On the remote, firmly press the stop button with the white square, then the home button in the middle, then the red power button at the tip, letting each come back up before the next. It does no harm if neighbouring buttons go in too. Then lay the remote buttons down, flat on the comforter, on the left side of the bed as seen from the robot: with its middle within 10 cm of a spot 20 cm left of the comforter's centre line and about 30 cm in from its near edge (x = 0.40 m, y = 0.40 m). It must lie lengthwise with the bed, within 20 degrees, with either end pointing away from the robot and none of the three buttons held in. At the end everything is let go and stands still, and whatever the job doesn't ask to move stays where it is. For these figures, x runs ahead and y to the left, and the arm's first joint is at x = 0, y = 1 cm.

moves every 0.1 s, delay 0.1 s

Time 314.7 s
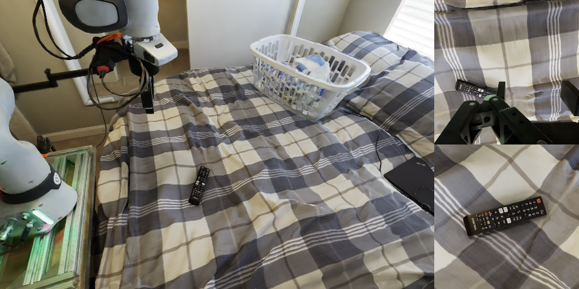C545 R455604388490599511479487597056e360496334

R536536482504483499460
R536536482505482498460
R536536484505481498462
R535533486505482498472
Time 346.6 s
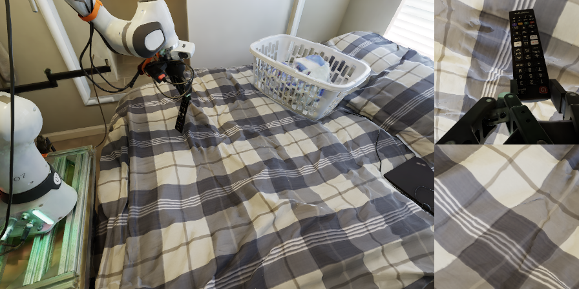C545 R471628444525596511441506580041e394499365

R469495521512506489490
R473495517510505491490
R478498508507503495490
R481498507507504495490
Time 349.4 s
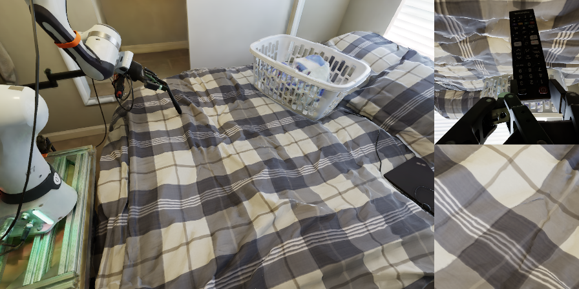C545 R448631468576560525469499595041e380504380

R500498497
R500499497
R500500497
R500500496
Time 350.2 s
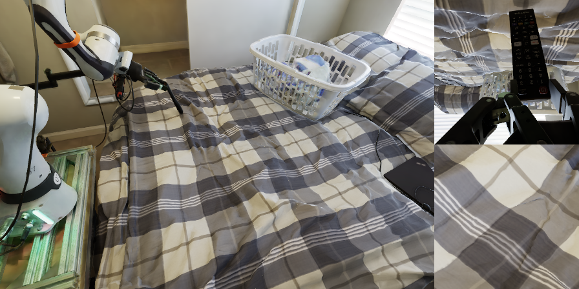C545 R448631467577558525469501595041e380504379

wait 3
R499502500
R499505500
R499507500
R499510500
R499512501
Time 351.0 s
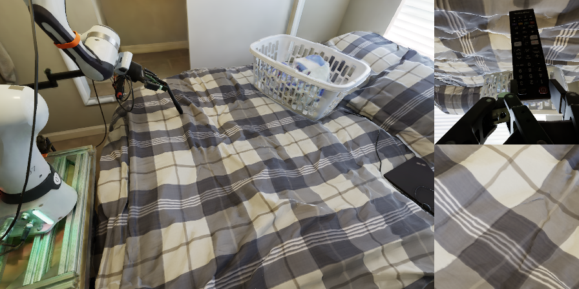C545 R448631467577558525469500595041e380504380

R499513502
R499515503
R499517504
R499517504
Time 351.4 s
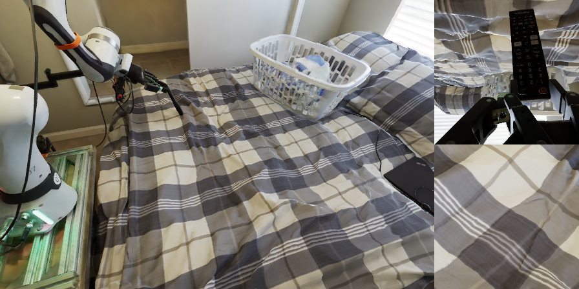C545 R448633466577558525469500595041e379505381

R499517505
R499517506
R499517507
R499517508
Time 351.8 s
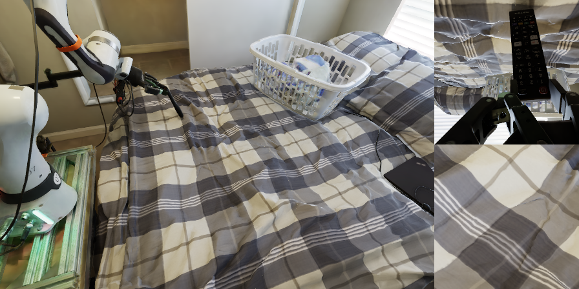C545 R448636465578558525469500595041e379506382

R499518509
R500517509
R500518510
R500519510
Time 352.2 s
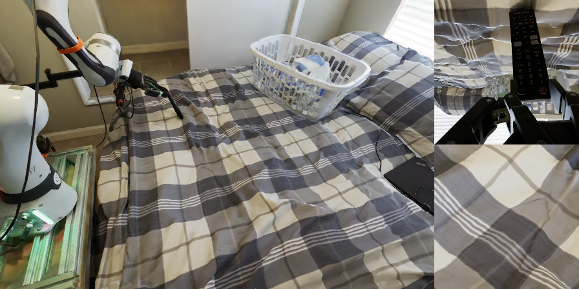C545 R448638465578557525469501595041e378507384

R500520509
R500522509
R500500500500500500490
hold
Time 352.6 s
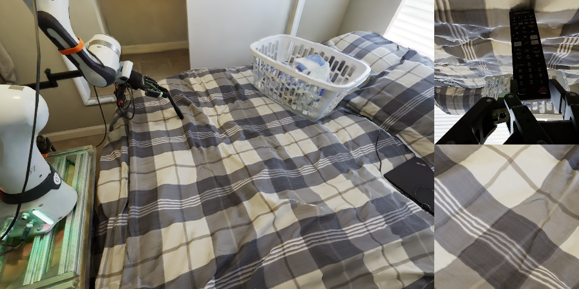C545 R448638465578557525469500595041e378507385

hold
hold
R493509496
R486516492499500502490
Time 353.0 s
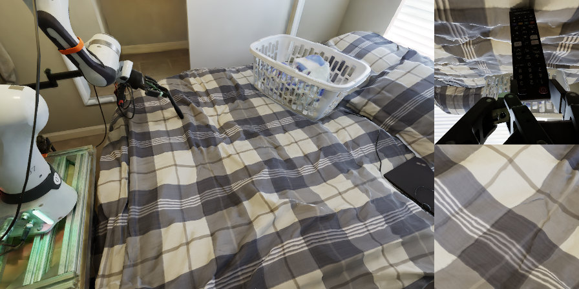C545 R448638465579556525469500595041e378507385

R477523489499500503490
R471529487498500504490
R466535486498500505490
R463540485498500506490
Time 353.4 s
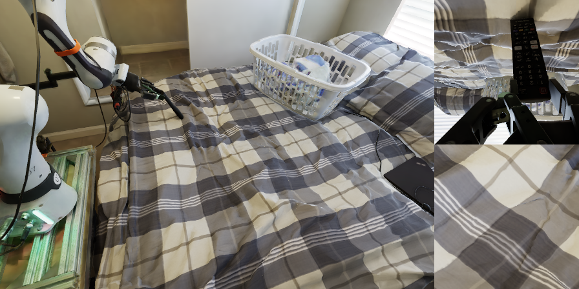C545 R442642463578557526468500595041e377508385

R465546486498501506490
R467549487498501506490
R471553489497502506490
R474556491497502506490
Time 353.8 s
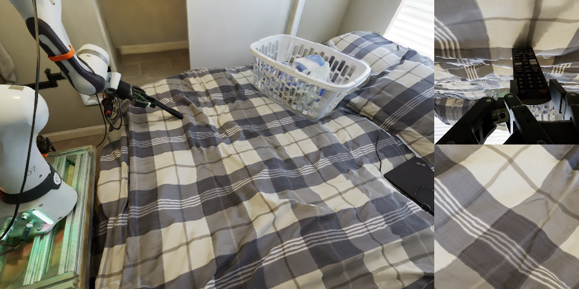C545 R432651459575561526468499595041e374510388

R479558492497502506490
R484556495497502506490
R490549498497502505490
R494544500497502505490
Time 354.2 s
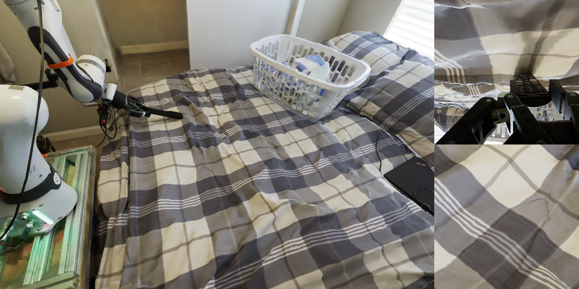C545 R426662456574563525468500595041e372515394

R496539501498502505490
R496536502498502505490
R497533502498502505490
R498528502499501505490e526514515
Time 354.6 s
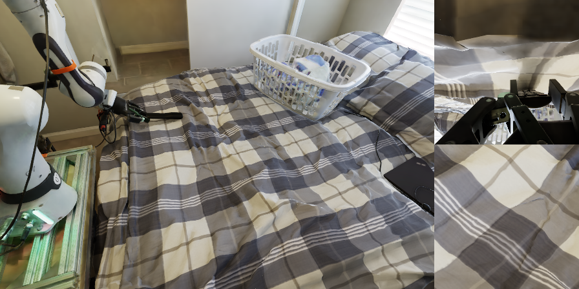C545 R424668456573564524468501595041e372519398

R499525503499501504490e532512513
R501523502499501504490e535512512
R501521502499501503490
R500521502
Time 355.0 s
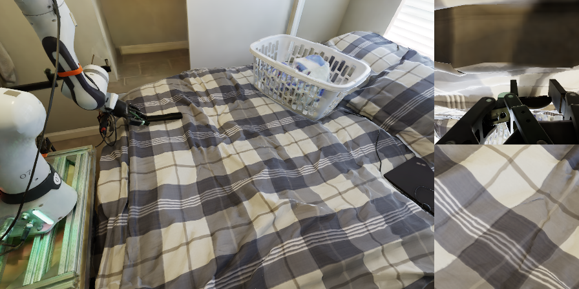C545 R424672456571566524468500595041e380520399

R500521502
R500520502
R500519502499501503490
R500517502499501503490
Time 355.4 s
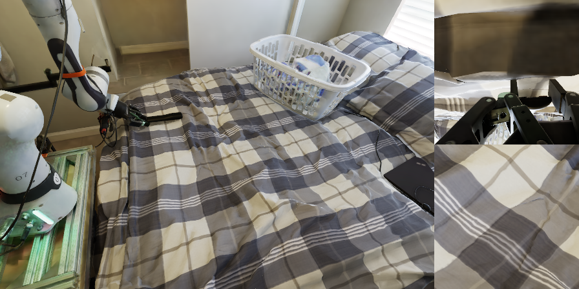C545 R424673456571566524468500595041e384521400

R500516502
R500516501
R500516501
R500515500e501511509
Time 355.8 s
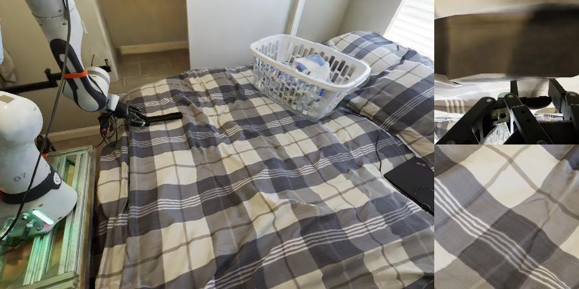C545 R424673457571566524469499595041e386521400

R499515499e499510509
R498515498
R498515497
R498515497
R498514497498500502527
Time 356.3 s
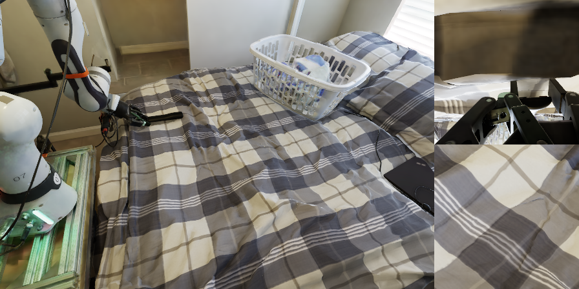C545 R424674457571566524469499595041e387522400

R498514497498500502527
R498514497498500502527
R498514495498501502521
R498514492497501502512
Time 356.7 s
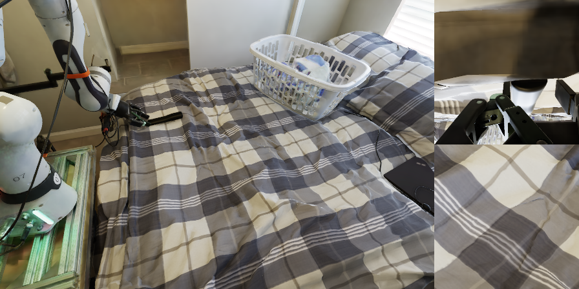C545 R425674459571566525468498595064e387522401

R497513490497501502500
R497512489497501502500
R497512489497501502500
R497512489497501502500
R497512489497501502500
R497512489497501502500
R497512489497501502500
R497512489497501502500
R494497488497501502500
R492483488497501502500
R488469487497501502500
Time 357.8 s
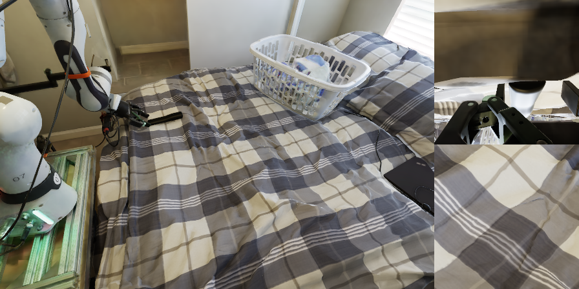C545 R424674459571566525468498595068e388521400

R485455486497501501500
R484444486
R484437485
R488450484
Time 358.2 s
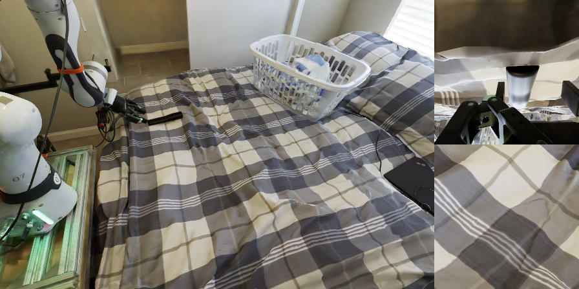C545 R421665459570567524468499595068e387516395

R491465483
R494479484
R495489485
R495492487498502501500
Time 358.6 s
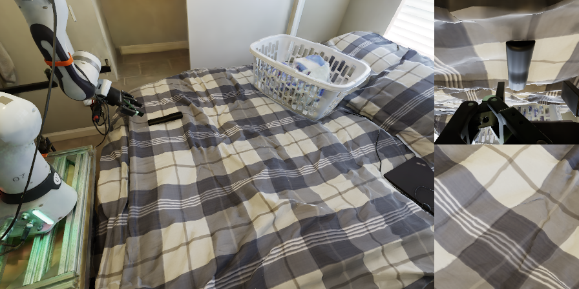C545 R420658458570567525468499595068e385511389

R496492489
R496491492
R496492495
R498494497
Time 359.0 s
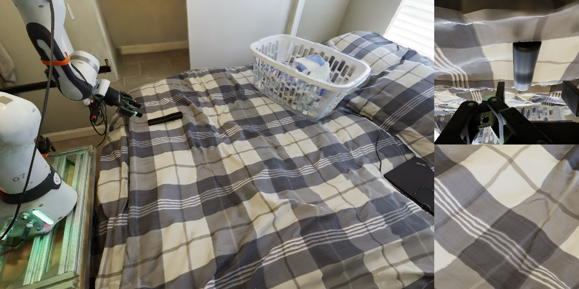C545 R419656455570567522469500595068e385509387

R499498499
hold
R501502501
R501503501
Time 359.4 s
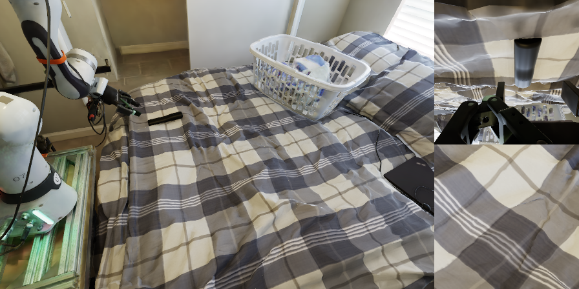C545 R419655455571567522469500595068e384508386

R501503501
R501503501
R500503502
R499503502
R499503502
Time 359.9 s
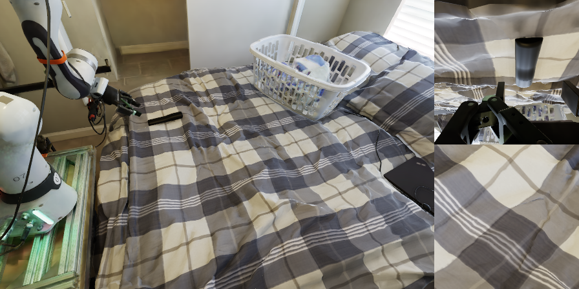C545 R419655455570567522470500595068e384508386

R500503502
R500503502
R500502502
R500502502
R500501502
R500501502
R500501502
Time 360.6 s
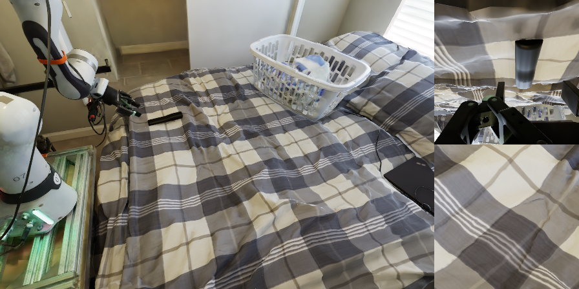C545 R419656455570568522470500595068e384508386

hold
hold
hold
hold
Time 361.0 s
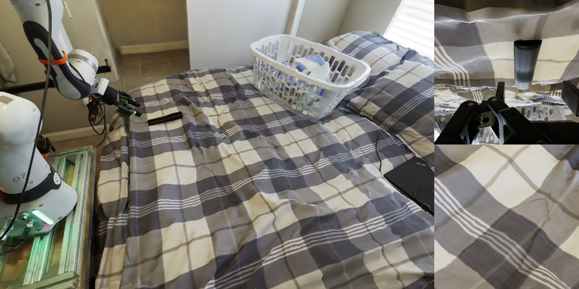C545 R419656455570568522470500595068e385509386

hold
hold
hold
hold
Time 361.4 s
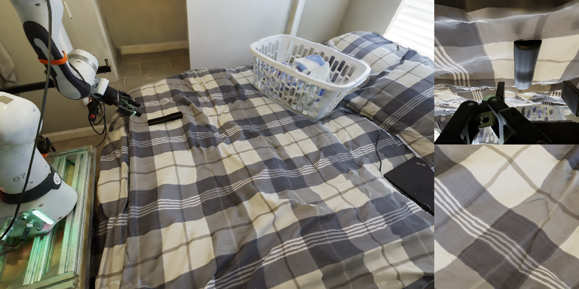C545 R419656455570568522470500595068e385509386

hold
hold
hold
hold
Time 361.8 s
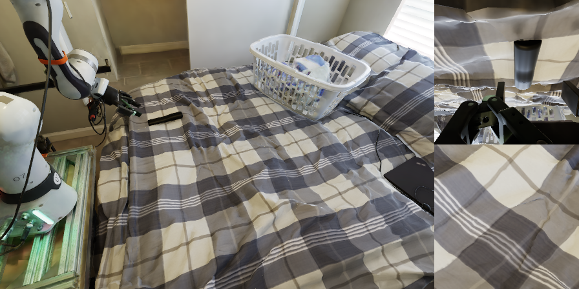C545 R419656455570568522470500595068e385509386

hold
hold
hold
hold
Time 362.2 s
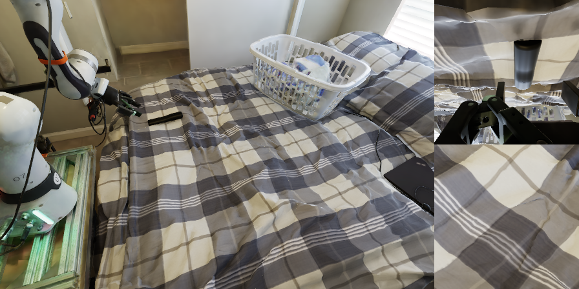C545 R419656455570568522470500595068e385509386

done
